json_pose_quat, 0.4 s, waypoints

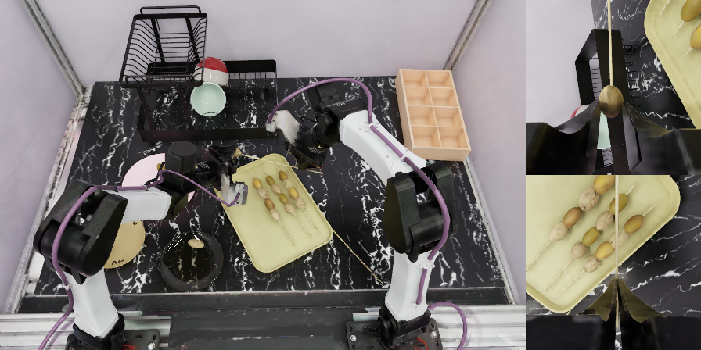R 386 -129 131, 17 50 -85, 95 -31 1, 2. L 435 40 119, 54 -77 -34, -37 15 -92, 22. Camera -151 -25 956, 53 -1 -85, -4 -100 -1
{"right": {"position": [0.386, -0.129, 0.131], "rotation": [0.159, -0.776, -0.567, -0.224], "gripper": 0.002}, "left": {"position": [0.435, 0.040, 0.119], "rotation": [0.112, -0.330, 0.749, -0.564], "gripper": 0.022}}

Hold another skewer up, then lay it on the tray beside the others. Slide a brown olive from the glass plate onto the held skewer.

{"right": {"position": [0.386, -0.130, 0.131], "rotation": [0.160, -0.778, -0.565, -0.225], "gripper": 0.000}, "left": {"position": [0.426, 0.010, 0.119], "rotation": [0.108, -0.330, 0.751, -0.561], "gripper": 0.020}}
